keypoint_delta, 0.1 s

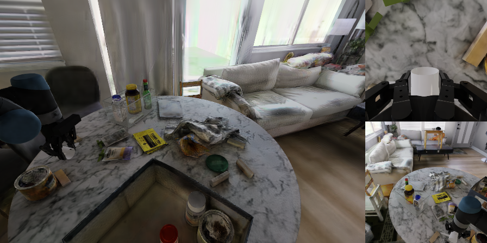R -444 464 457, 0 100 0, -18 0 -98, 40. Camera 494, 1 56 83, 100 -2 0

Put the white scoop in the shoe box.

R501500500491501459505501538
